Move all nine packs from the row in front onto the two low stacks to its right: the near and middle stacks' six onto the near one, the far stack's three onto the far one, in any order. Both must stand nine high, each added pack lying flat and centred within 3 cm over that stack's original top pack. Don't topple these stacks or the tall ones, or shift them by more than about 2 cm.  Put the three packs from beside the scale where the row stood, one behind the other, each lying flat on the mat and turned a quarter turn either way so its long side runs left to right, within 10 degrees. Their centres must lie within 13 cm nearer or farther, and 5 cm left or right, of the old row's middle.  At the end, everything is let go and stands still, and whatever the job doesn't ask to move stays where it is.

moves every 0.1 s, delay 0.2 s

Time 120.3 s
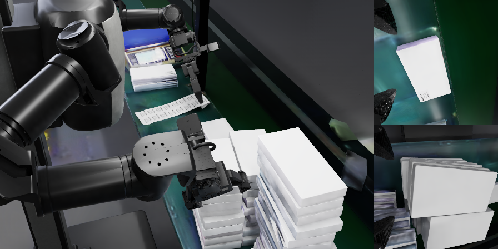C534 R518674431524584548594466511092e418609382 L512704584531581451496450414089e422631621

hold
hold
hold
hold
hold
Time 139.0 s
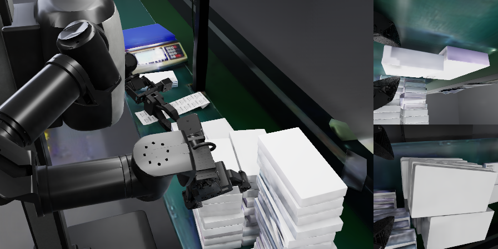C534 R518674431524584548594466511092e418609382 L491719569566535434522406473053e387644604

L493502507510500512505
L491501509510501508500
L490502510509502507500
L493495507510507503507
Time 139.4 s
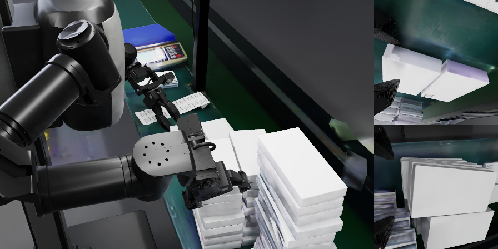C534 R518674431524584548594466511092e418609382 L489720571558556441540417461061e384642605

L496488504511512499506
L499489502507509498505
L500489502507510498508
L498488502509513498507
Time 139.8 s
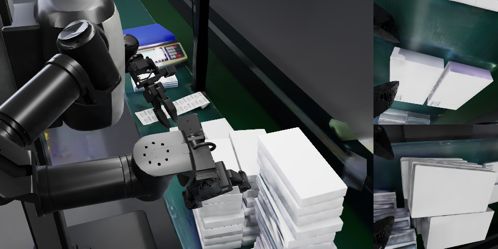C534 R518674431524584548594466511092e418609382 L485719574550567445538426444066e384638610

L501488502507510498505
L499489501507510498507
L497488501509513498506
L500489502507510498505
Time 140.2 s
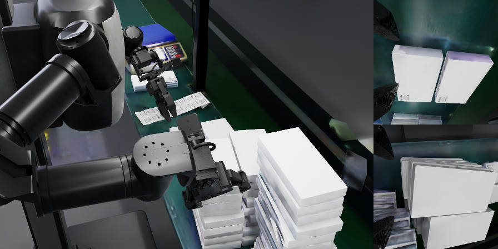C534 R518674431524584548594466511092e418609382 L485714575543572445527432432074e387634614

L500489502507510498508
L497489501509513498506
L500489502508510497500
L500489502507510497507
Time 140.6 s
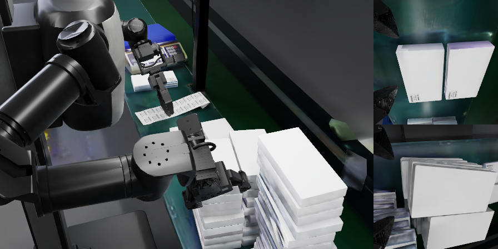C534 R518674431524584548594466511092e418609382 L484710575537576447515438423080e389631618

L498488502509512498506
L501488501507510498505
L501495500503504499500
hold
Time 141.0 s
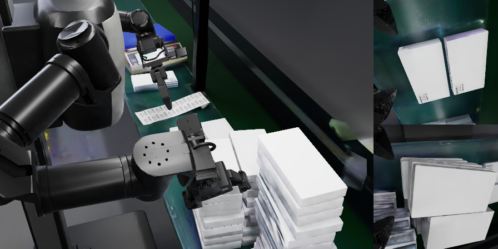C534 R518674431524584548594466511092e418609382 L484706576532581451500448415087e393627622

hold
hold
L502502505501499499500e500500500
L509505520503497498500e499500500
L518509540505494496500e500501499
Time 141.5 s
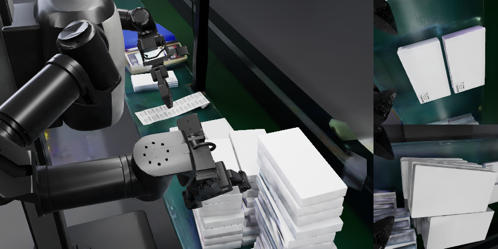C534 R518674431524584548594466511092e418609382 L484705576531582452496451413089e394626622

L526512561508490494500e499502499
L527513576510488493500e498502498
L522513588512487493500e497503497
L514511597513487493500e496503497
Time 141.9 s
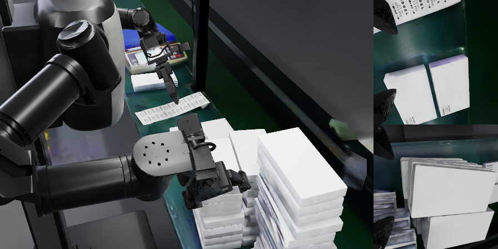C534 R518674431524584548594466511092e418609382 L491708591539584461500458409089e394626622

L505509601513488494500e496503497
L494507600514490496500e497503497
L485504594514491497500e496503497
L477503584512492499500e496502497
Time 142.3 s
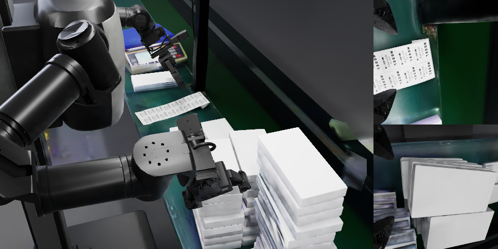C534 R518674431524584548594466511092e418609382 L497713636553584488513478403089e392627621

L472503571510494500500e496502497
L473502557508496501500e497502498
L477502541506497501500e498502498
L486501523503497501500e499501499
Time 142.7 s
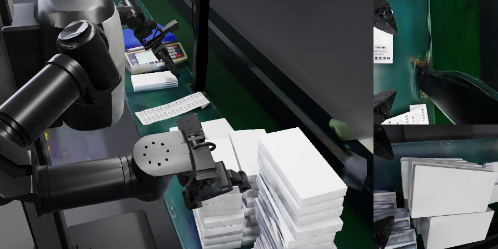C534 R518674431524584548594466511092e418609382 L488714669554584508521496402089e391628620

L494501508e500501499
L498501502
hold
hold
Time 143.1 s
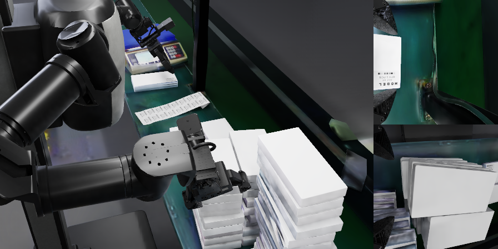C534 R518674431524584548594466511092e418609382 L483714678552584513524500403089e391628620

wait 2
L505502501499500504489
L510505503498500509489
L515503504498501511491
L511501504498501507500
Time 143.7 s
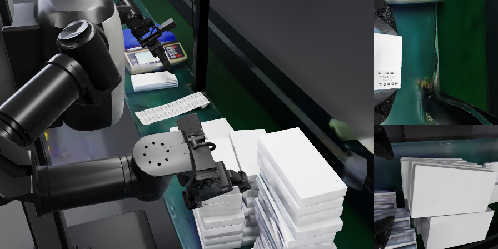C534 R518674431524584548594466511092e418609382 L483716678548587512525500403085e394628621

L510502503498500507487
L509506504498500511488
L516505502497501511491
L512503501498500507500
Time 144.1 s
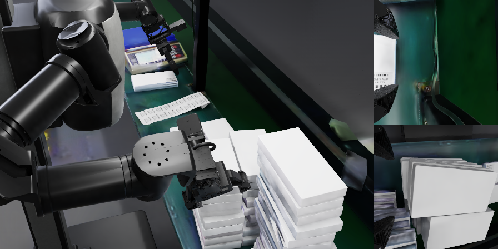C534 R518674431524584548594466511092e418609382 L487718680536593509524500403073e408626624

L507507500499500503494
L501513500500500503495
L501516498
L503515498499500502500
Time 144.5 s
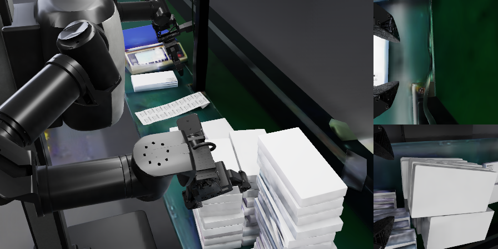C534 R518674431524584548594466511092e418609382 L490720680528596507524500403065e421626624

L501515500
L502515499499500502500
L500511499
L496504497
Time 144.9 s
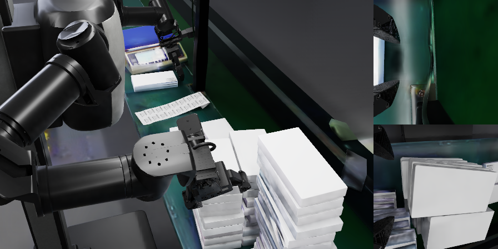C534 R518674431524584548594466511092e418609382 L491726680525597506524500403063e426628623

L489500497
L483499498
L483499498
L482500497
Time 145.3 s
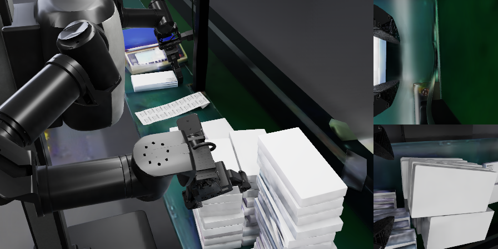C534 R518674431524584548594466511092e418609382 L489728679525597505524499403063e425628622

L482500497
L485500499
L485500498
L483500497
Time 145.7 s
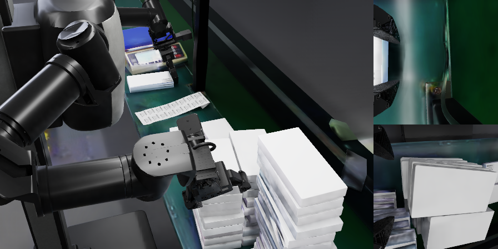C534 R518674431524584548594466511092e418609382 L485727677525597505524499403063e418628623

L481500497
L481500497
L482500497
L482500497
